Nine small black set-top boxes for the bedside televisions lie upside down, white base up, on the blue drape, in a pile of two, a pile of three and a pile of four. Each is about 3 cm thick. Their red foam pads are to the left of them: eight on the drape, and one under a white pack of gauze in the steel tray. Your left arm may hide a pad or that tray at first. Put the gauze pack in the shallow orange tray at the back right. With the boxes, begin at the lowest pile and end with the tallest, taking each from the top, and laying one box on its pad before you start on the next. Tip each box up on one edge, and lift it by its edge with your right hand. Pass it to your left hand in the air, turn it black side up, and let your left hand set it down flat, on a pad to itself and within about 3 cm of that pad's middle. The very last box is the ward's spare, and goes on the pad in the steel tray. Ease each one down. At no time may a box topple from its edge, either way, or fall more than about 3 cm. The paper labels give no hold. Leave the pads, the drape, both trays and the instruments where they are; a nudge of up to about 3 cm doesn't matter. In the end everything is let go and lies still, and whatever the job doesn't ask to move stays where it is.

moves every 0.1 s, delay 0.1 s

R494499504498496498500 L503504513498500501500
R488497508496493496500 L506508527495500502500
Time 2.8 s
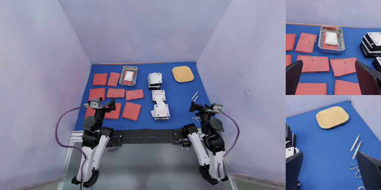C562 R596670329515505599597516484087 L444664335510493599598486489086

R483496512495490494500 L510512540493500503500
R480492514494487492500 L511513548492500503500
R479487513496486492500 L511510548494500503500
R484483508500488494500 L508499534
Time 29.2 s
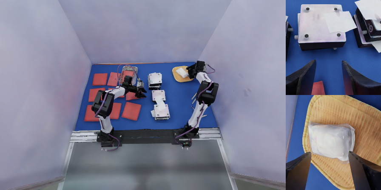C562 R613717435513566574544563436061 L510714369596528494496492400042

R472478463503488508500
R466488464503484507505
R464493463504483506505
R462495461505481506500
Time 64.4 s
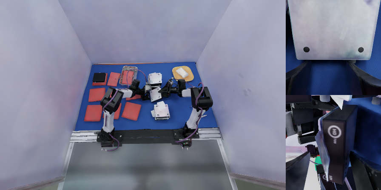C562 R537721374406526520527596501063 L520734375589544507510496401058

R501527502503503484473 L514491501502499497500
R504523502503503486483 L511491500502501496500
R505515502503502491473 L501483500499504491500
R505509502503501494484 L492474499496509485500
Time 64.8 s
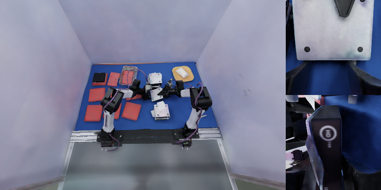C562 R537728374410538523539592502034 L521733376590543508511496401058

R504501501502500499484 L486473496496509487500
R505496502501500501484 L481473497498507490500
R502481500504498501484 L477473494500505495500
R499467498507496501490 L475470488501506498500
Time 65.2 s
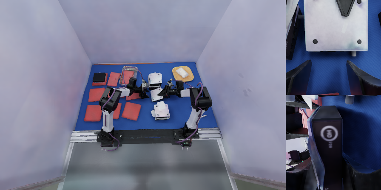C562 R537728374411539523540591503032 L516728377594535504508491401058

R499466498507496501490 L481474488502505499500
R495453498515493501490 L478474487501505500500
R490445499522490502490 L477475486500504501500
R487441498527487502490 L475470484499504502500
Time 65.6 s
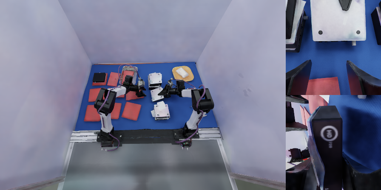C562 R538723373411539523541591506032 L509720377594535504507493400058

R485439497530486502490 L474463485500504502500
R484443495531485501490 L478457484500504501505
R485448493530485501490 L481458481500504501505
R485452493530485501490 L483460478498504502506
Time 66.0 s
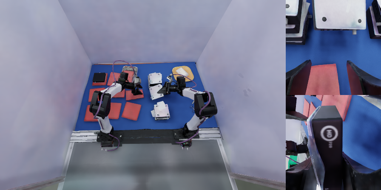C562 R534710372408533521539587531032 L501709376593537505507496400060

R485453493531485501490 L484461477497504502500
R486454493532485501490 L487460478497504502500
R486453493532485501490 L488460478496503502500
R486453493533485501490 L491460476496503502500
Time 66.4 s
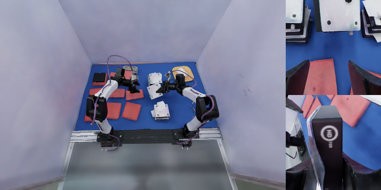C562 R530702369406529517533576555032 L496696374592540505506498400064

R486454493533485501490 L492459476496503502500
R486456492532485502490 L494459477496502503505
R486457491532485502490 L495459478496502503505
R486458491532486502490 L497461478496501504505
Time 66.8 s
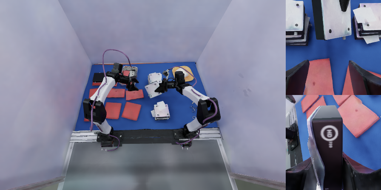C562 R526694368404526511525560576032 L494682371591541504505499400067

R486458491533486501490 L499462478496501505500
R487458490533486502490 L502464477496501506500
R488460491532486502490 L505467478496501506500
R491467492525489502490 L506480480495501506500
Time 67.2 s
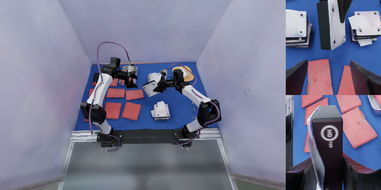C562 R522687366403524506515538591032 L493667368590542505505501400070

R492470493522490502490 L511491482494501506506
R493473493520491502490 L513498485492500507506
R494473493519492502490 L514499488493500506500
R494473493518492502490 L514499492494500506500
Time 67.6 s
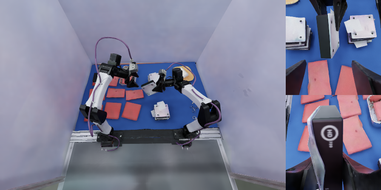C562 R519684365403523501507523597032 L496658364589545505504503400075

R495473493516494502490 L511505495493499505500
R496475494514494502490 L511511497493499505500
R497477494513495503490 L511516497493499505500
R497478494513495503490 L513516498494499505500
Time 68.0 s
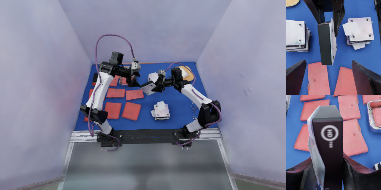C562 R518683364403524499503514599032 L499655363588547505504503400075

R496478494513495503490 L514515499494499505500
R496479494513495503490 L514515501495499505500
R496479494511495503490 L512514503496500504500
R498479495509496503490 L509512504497500503500
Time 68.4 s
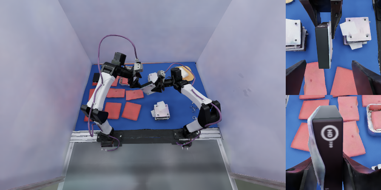C562 R517683364403524498500509600032 L501657361587549504504500400075

R498479495508497503490 L507510504
R499479495507497503490 L506508503
R499479495506497503490 L506508503
R499480496506498502490 L506508503
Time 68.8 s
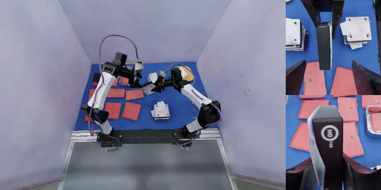C562 R517682364403524498499506600032 L502657362586550503504500400075

R499484497504498502490 L506508502
R499493498 L504506501
L502503501
R500505501
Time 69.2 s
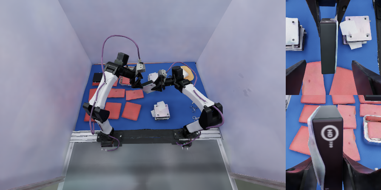C562 R517676362402521496496500600032 L503659362586552502504498400075

R500505501
R500504501
R500504502
R500504502
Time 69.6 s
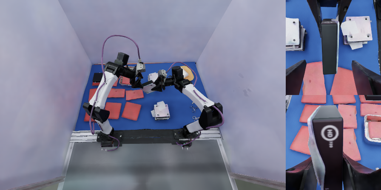C562 R517676362402521496496500600032 L503659363586551503504498400075

R500504502
R500504502
R500504502
R500504501
R500503501
R500502501
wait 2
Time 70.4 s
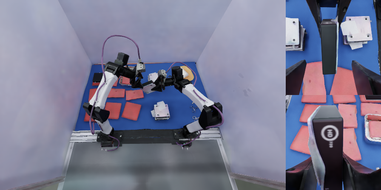C562 R517677362402521496496501600032 L503660363586552502504498400075

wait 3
R493493502502501502490 L503501500503499502500
R487486503505500504490 L506504500505499505500
R480478503507500507490 L509506500507499507492
R477472504509500509490 L510504500509499508492
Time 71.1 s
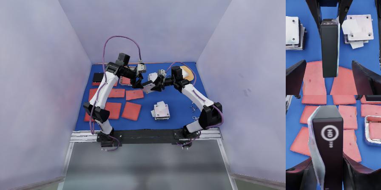C562 R515676362402520495495500600032 L504661363584554503504499400075

R482474505508501508490 L507502502508498507478
R487479506506502507490 L503500503506498505484
R493486506504503504490 L500498503505497503473
R495490506503503503490 L499496503504498502483
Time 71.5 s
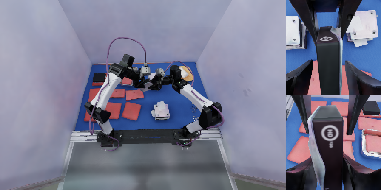C562 R510670362401514495494494600032 L507663362581559505503505400050

R496493504503502502490 L500496502503498501472
R497494504503502502490 L500495500503499501483
R498495502502501502514 L500494501503499500484
R499494502502501502500 L500495501503499500485
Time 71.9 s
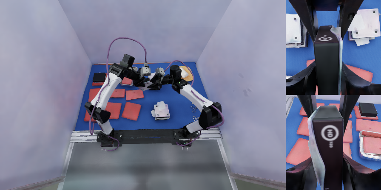C562 R509669363401513496495493600032 L507664363580560507504506400032

R500494502502501502519 L500495501502499500485
R501495501502501501508 L501495500
R513491501501501501521 L492494499
R525486501501501501517 L485494498
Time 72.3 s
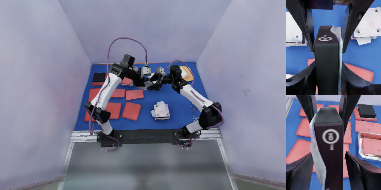C562 R509668363401512496495493600053 L507664363579561508505507400032

R536481499501500501517 L470495498
R544474497502500501506 L458497497
R533473492504499501500 L462501496
R521477488500500502500 L466509502500504501490
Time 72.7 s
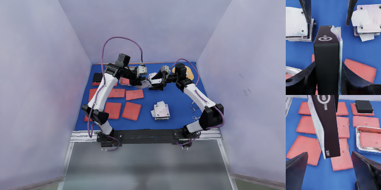C562 R519666366401512499499495600071 L499661364579560513508511401032

R513486487495502502500 L471515508502506502490
R511492490491505502500 L470518514504506502490
R513498490487508502500 L466521522505505502490
R515500491486510502500 L467525526505505503490
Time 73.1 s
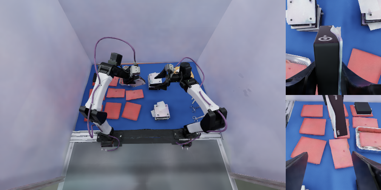C562 R523662363401511500500499600072 L489662368577562518508518402032

R517500493486512503500 L470527528505505503490
R514497496490510502500 L479526522503505502490
R515500496491511502500 L479527523503505502490
R516502496490511502500 L477526526505505502490
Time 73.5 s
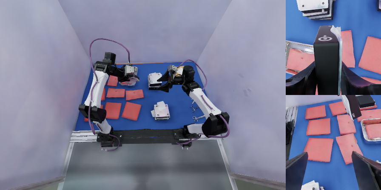C562 R527663361401510506507513599072 L479665376574564523507526404032

R519507494488513502500 L472527533507504503490
R516504495491511502500 L477526530505504502490
R517505495491511502500 L477527530506504502490
R518507494490511502500 L476527531507504502490
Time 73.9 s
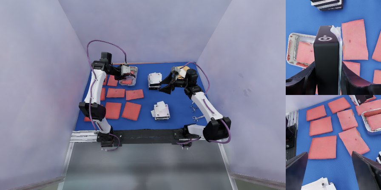C562 R531666358401510513515525596072 L471669383571565527505534406032

R521512492488513502500 L471528534508503503490
R518509494490511502500 L475526530506503502490
R518509492491511502500 L475528531506503503490
R519511492490511502500 L475529531507503503490
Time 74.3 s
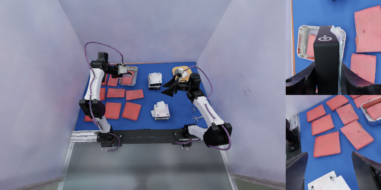C562 R536669355403510521523536590072 L464673392569565533503543410032

R522517490488512502500 L471531534508503503490
R518513492490511501500 L473529529506502503490
R517515491489510501500 L472530531506502503490
R517519490487510501500 L473531531507502503490
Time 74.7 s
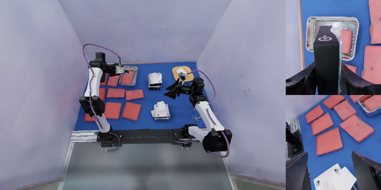C562 R542672352405511528530544585072 L457678400567564538500551414032

R521525488484512502500 L470532534508502504490
R518522489486510501500 L473530529506502503490
R517521488486510502500 L472531530507502503490
R516522487486509502500 L471532531508502503490
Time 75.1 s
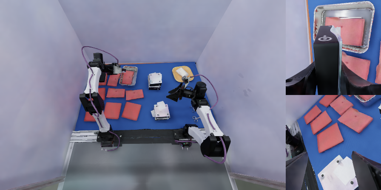C562 R547677349408513536537554576072 L449683408564563543498558419032

R518527484483510502500 L469532534509502504490
R515522486486508502500 L473531528507502503490
R513522485486508502500 L473534527506502503490
R513524484485507502500 L473534528507502503490
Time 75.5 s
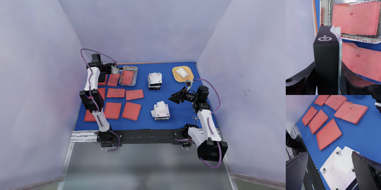C562 R552682347411516543543562565072 L442688417562562549495565424032

R514528482483508503500 L470535532509502503490
R511524485486507502500 L473533526507501502490
R511528482485508503500 L474538525507501502490
R511530481484508503500 L477539522507502502490
